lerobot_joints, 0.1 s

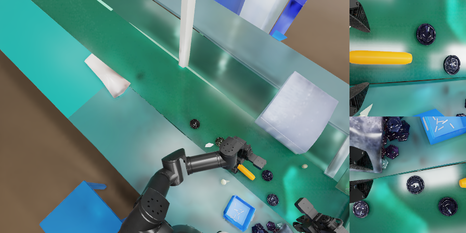R joints -46 -56 56 -116 28 61 93, 420 -301 135, 0 0 -100, 98 -17 0, 16. L joints -38 14 -42 -78 -34 36 -80, 491 25 30, -1 -41 -91, -100 1 0, 92. Camera 131 210 1206, 26 23 -94, 67 -74 0
{"right_j1.pos": -46.5, "right_j2.pos": -56.3, "right_j3.pos": 56.3, "right_j4.pos": -115.5, "right_j5.pos": 28.0, "right_j6.pos": 60.7, "right_j7.pos": 93.3, "right_grip.pos": 17, "left_j1.pos": -37.8, "left_j2.pos": 13.7, "left_j3.pos": -42.2, "left_j4.pos": -77.7, "left_j5.pos": -34.3, "left_j6.pos": 36.0, "left_j7.pos": -79.8, "left_grip.pos": 100}

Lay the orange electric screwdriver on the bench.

{"right_j1.pos": -46.5, "right_j2.pos": -56.3, "right_j3.pos": 56.3, "right_j4.pos": -115.5, "right_j5.pos": 28.0, "right_j6.pos": 60.7, "right_j7.pos": 93.3, "right_grip.pos": 18, "left_j1.pos": -37.7, "left_j2.pos": 12.9, "left_j3.pos": -42.4, "left_j4.pos": -76.2, "left_j5.pos": -34.3, "left_j6.pos": 35.5, "left_j7.pos": -78.7, "left_grip.pos": 57}
